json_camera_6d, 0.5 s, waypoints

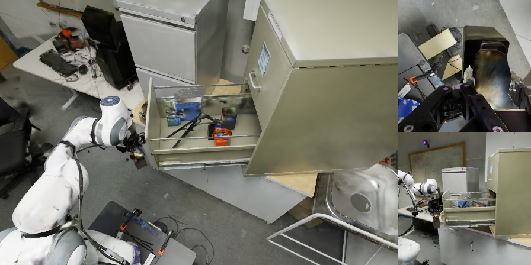R -310 87 1022, 2 59 81, 86 -42 29, 39. Camera 1104, 0 -57 -82
{"arm": {"position": [-0.310, 0.087, 1.022], "rotation": [-0.509, -0.690, 0.515, 0.861, -0.420, 0.288], "gripper": 0.039}}

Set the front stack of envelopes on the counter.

{"arm": {"position": [-0.311, 0.092, 1.023], "rotation": [-0.469, -0.734, 0.491, 0.883, -0.378, 0.279], "gripper": 0.000}}
